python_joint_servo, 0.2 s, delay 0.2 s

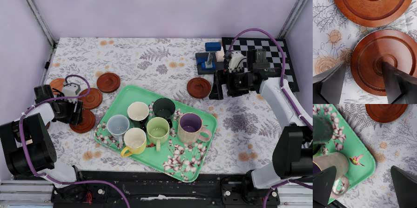R joints 3 86 68 -41 -29 -8, 337 -212 156, 43 50 -75, 41 -85 -33, 89. L joints 21 89 42 -16 23 36, 307 378 23, 54 -21 -82, -34 -94 1, 55. Camera -176 4 948, 51 3 -86, 1 -100 -2
right.servo_j([0.045, 1.508, 1.195, -0.715, -0.504, -0.141])
right.gripper.move(0.089)
left.servo_j([0.374, 1.548, 0.740, -0.286, 0.397, 0.629])
left.gripper.move(0.055)

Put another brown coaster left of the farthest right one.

left.servo_j([0.375, 1.554, 0.740, -0.282, 0.386, 0.629])
left.gripper.move(0.053)
